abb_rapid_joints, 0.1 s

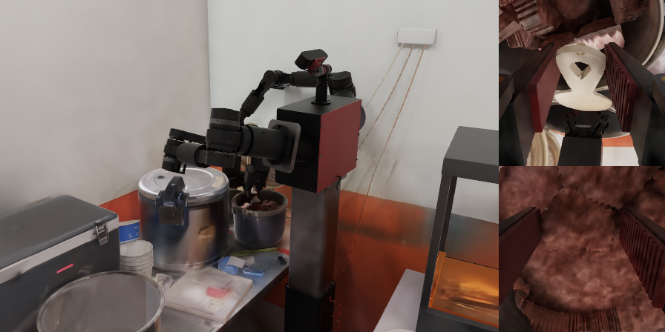R joints -7 64 122 50 -26 33 39, 572 -300 107, 7 -3 -100, -40 -92 1, 55. L joints 5 90 7 -108 -34 76 68, 291 -100 250, 43 -42 -80, 58 81 -12, 31. Camera -763 1386 1045, 55 -76 -34, -81 -59 0
T_ROB_R: MoveAbsJ [-6.7,64.1,122.1,50.3,-26.3,33.1,39.5], vmax, fine, tool0;
T_ROB_R: g_MoveTo 54.7;
T_ROB_L: MoveAbsJ [4.6,89.7,6.5,-108.2,-33.7,76.1,68.4], vmax, fine, tool0;
T_ROB_L: g_MoveTo 31.3;

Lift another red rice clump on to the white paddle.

T_ROB_R: MoveAbsJ [-7.3,63.8,122.6,50.3,-26.2,32.6,38.7], vmax, fine, tool0;
T_ROB_R: g_MoveTo 56.7;
T_ROB_L: MoveAbsJ [7.4,89.6,6.8,-107.0,-29.3,76.4,68.7], vmax, fine, tool0;
T_ROB_L: g_MoveTo 0.0;
